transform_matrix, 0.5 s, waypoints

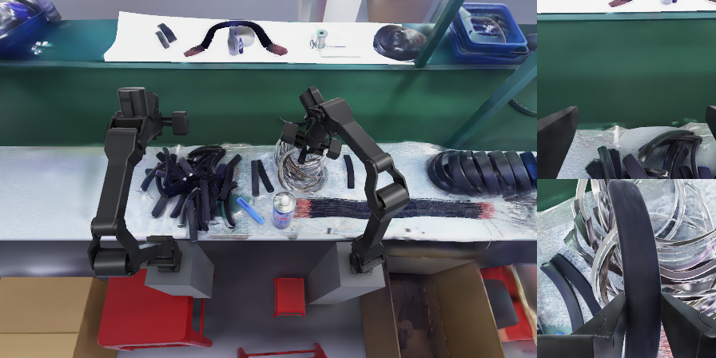R 331 -120 151, 13 20 -97, -23 -95 -23, 20. L 355 308 279, 78 1 -63, 1 -100 -1, 86. Camera -190 6 963, 46 -1 -89, 1 -100 2
right matrix: 0.965 -0.227 0.131 0.331 -0.250 -0.947 0.202 -0.120 0.078 -0.228 -0.971 0.151; gripper: 0.020
left matrix: 0.629 0.006 0.778 0.355 -0.001 -1.000 0.009 0.308 0.778 -0.006 -0.629 0.279; gripper: 0.086

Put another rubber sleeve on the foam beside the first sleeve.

right matrix: 0.957 -0.103 0.273 0.326 -0.115 -0.993 0.031 -0.294 0.268 -0.061 -0.962 0.120; gripper: 0.016
left matrix: 0.628 0.005 0.778 0.355 -0.002 -1.000 0.008 0.307 0.778 -0.007 -0.628 0.279
